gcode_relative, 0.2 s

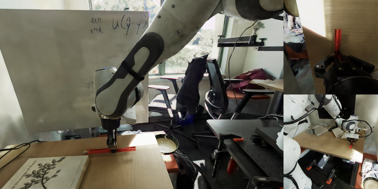R 659 -102 35, -3 0 -100, -11 99 0, 14. Camera 528 379 455, 2 -94 -33, -100 -2 -1

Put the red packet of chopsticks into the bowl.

G91 G1 X0.1 Y0.7 Z6.2 A0.0 B0.0 C0.0 S0.0
